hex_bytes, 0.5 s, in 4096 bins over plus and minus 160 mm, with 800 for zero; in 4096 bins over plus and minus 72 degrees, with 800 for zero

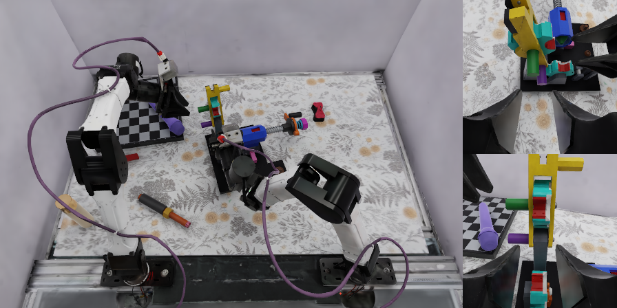R -49 789 557, -28 -16 95, 96 -2 28, 42. L -153 753 619, 91 38 14, 22 -15 -97, 38. Camera 963, -2 86 51, 100 2 0

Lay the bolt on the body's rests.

8429BE73985C78F6E76FC7A881677C8347886E8971
